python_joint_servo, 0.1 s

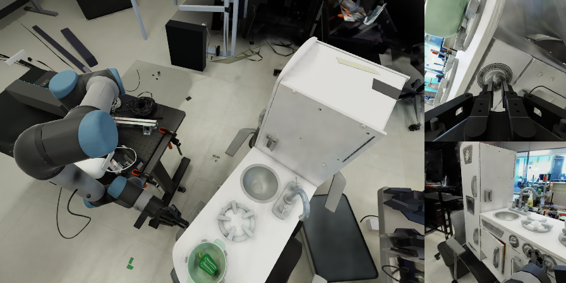R joints -228 -23 114 -241 -47 45, 621 -244 -43, 93 -3 -35, -33 -40 -85, 11. Camera 782 -325 802, -21 47 -86, 91 41 0
arm.servo_j([-3.986, -0.409, 1.984, -4.210, -0.824, 0.783])
arm.gripper.move(0.011)

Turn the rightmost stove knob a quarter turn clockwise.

arm.servo_j([-3.986, -0.419, 1.996, -4.201, -0.833, 0.780])
arm.gripper.move(0.028)
